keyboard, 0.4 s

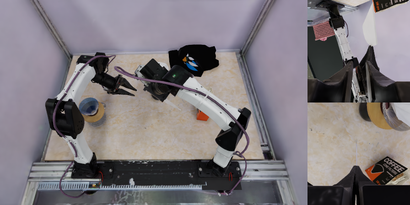R 1 698 431, -24 85 47, 58 -26 77, 0. L -124 709 452, 79 59 -18, 38 -24 90, 20. Camera 955, -3 87 49, 100 4 0

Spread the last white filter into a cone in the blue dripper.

R> a26 f13 s8 k2 q7 l2 L> d13 f10 s2
